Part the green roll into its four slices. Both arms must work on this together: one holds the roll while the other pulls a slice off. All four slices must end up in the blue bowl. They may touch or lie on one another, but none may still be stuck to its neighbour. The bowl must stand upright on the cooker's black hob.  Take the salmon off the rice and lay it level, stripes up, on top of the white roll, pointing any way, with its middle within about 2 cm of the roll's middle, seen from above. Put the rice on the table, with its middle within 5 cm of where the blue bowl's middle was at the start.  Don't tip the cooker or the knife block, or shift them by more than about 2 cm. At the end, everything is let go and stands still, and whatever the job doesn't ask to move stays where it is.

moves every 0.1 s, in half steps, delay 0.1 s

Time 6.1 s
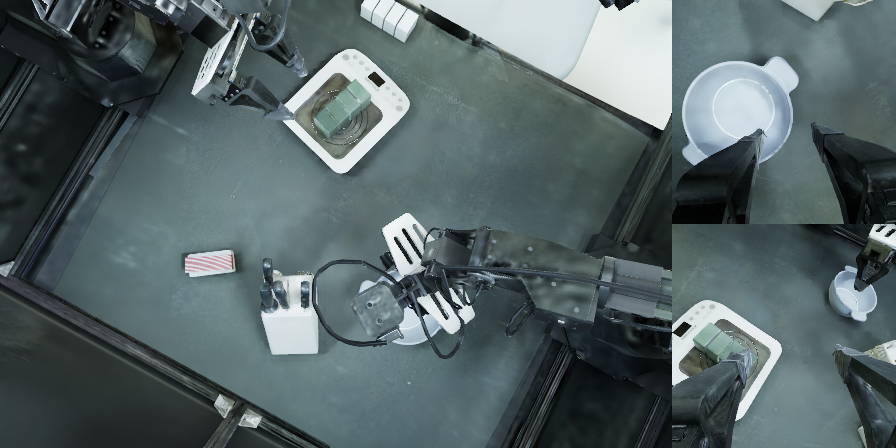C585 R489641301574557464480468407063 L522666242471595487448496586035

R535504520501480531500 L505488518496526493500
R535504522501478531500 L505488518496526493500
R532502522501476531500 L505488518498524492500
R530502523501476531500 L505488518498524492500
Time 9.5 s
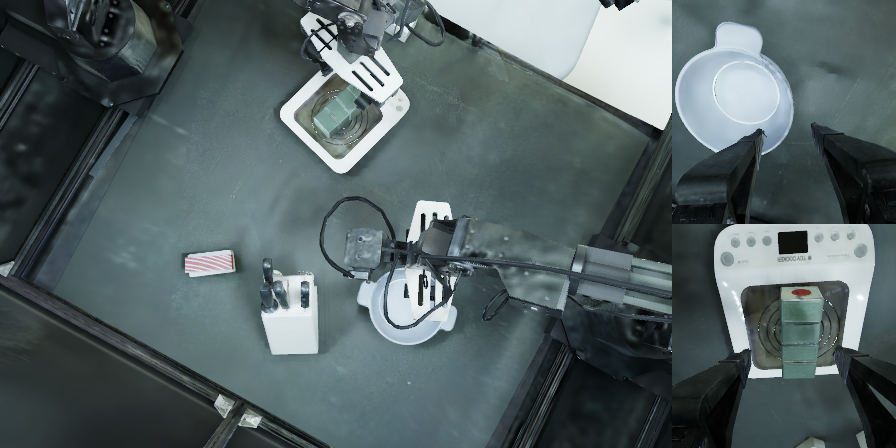C585 R503669314499600500568500427063 L530671245492599490508511599035

R503492501
hold
hold
hold
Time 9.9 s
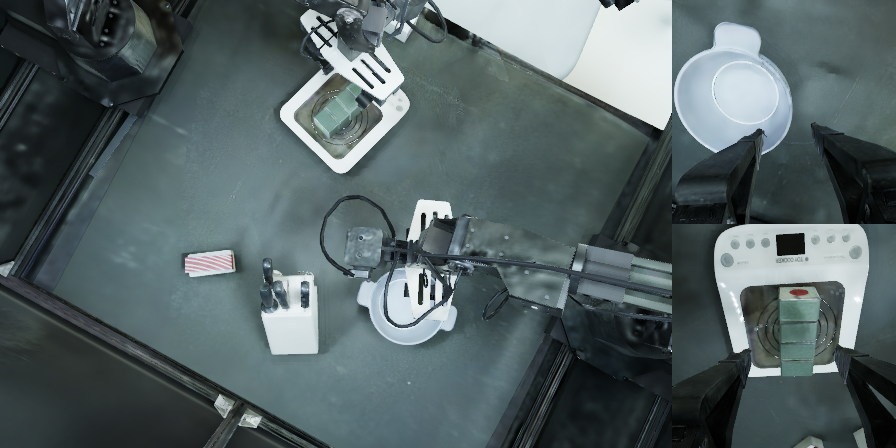C585 R504667314500600500568499427063 L530671245492599490508511599035

hold
R504528495 L496526500501502502500
R508558489500504500500 L493554499501504502500
R504570491 L495564496
R494572492501502506500 L497558495
R488556495501502506500 L498542492
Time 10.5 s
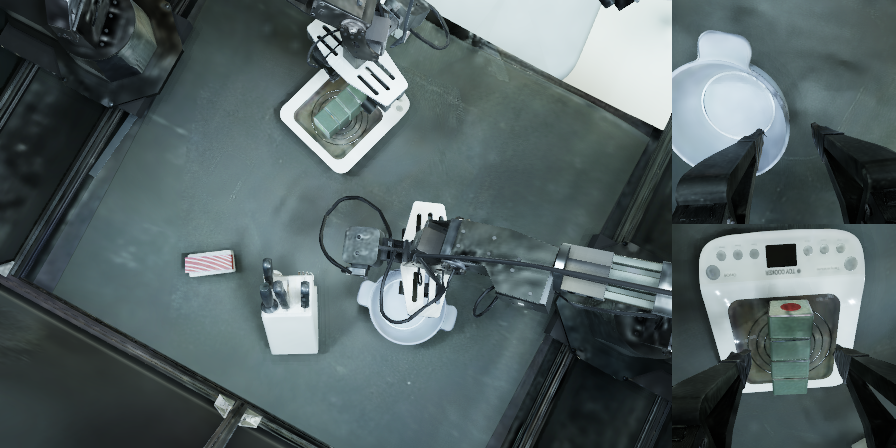C585 R506673313503600499569497427063 L529679245490599490510511599035

R487546493501502506500 L498530492
R486532494501502506500 L498518492
R486524494 L501510493
R484520495501502506500 L501506493
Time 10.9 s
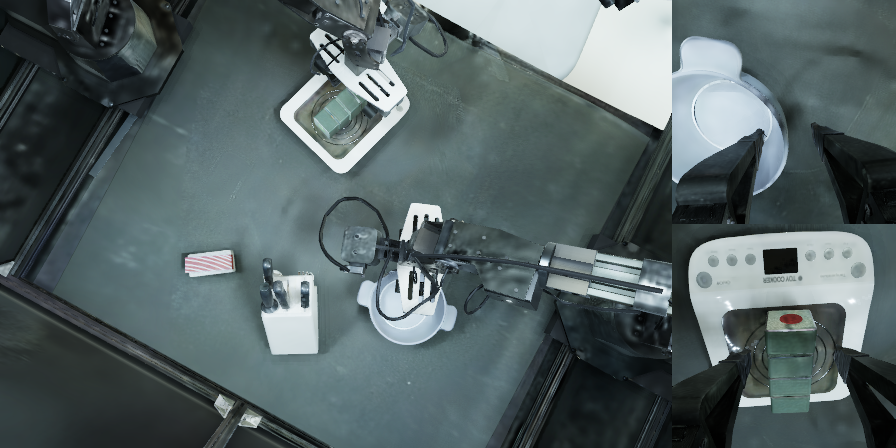C585 R507678313503600499569498427063 L528683245490599491511511599035

R486520494 L501504493
R486520494 L501506493
R486520494 L501504493
R490514494500502504460 L501504493501500497465
R493508495501502502460 L501502493501500497465
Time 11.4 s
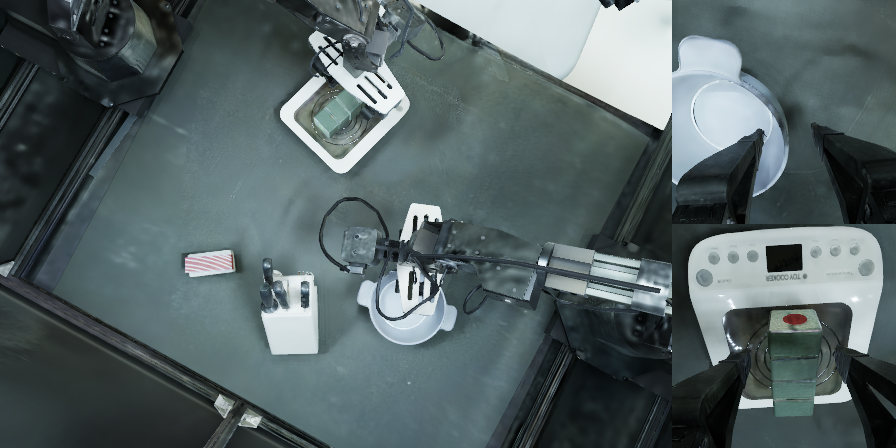C585 R505679313501600500568499427057 L529684245490599490511511599028

R496504497500502500460 L501500497500498500480
R497502499500502500464 L500500500500500500495
R497502499500500500464 L501500502500502500495
R499502498500500500464 L501500502500502500495
